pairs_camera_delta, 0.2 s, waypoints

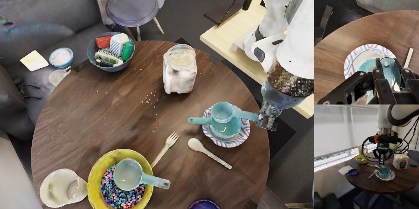R 261 37 502, 11 51 85, -41 80 -43, 21. Camera 626, -1 -46 -89

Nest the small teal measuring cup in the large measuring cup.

position x=+14 y=+13 z=+11 rotation rx=-0.5 ry=+2.4 rz=+3.2 grip=-21
